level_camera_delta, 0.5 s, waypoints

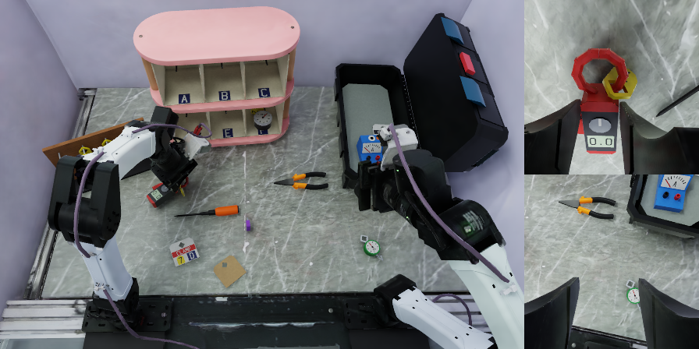R 238 677 390, -18 58 79, 98 0 22, 54. L -228 913 526, 17 97 18, 67 2 -74, 34. Camera 961, 2 85 52, 100 -2 0

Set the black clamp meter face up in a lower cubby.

R501500500500500499501 L491519498497500500466
